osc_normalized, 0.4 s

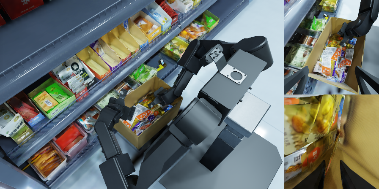R 359 -82 295, 57 -26 -78, 80 -5 60, 26. L 343 198 541, 21 -75 -63, -97 -26 -1, 83. Camera -86 559 1455, 38 -42 -83, -74 -67 0

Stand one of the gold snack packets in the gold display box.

[0.024, -0.013, 0.014, -0.004, -0.013, 0.035, 0.53, 0.000, 0.000, 0.000, 0.000, 0.000, 0.000, -0.69]
